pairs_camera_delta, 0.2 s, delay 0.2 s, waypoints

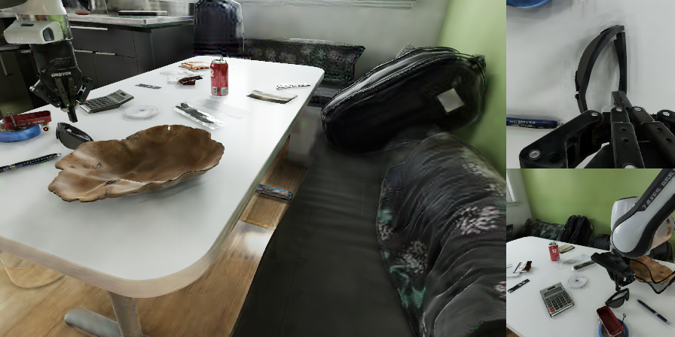R -429 -123 699, -4 86 51, 67 -36 65, 1. Camera 328, 4 -86 -51

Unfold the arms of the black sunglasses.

position x=-5 y=+27 z=+10 rotation rx=-0.1 ry=-0.2 rz=+0.1 grip=+1
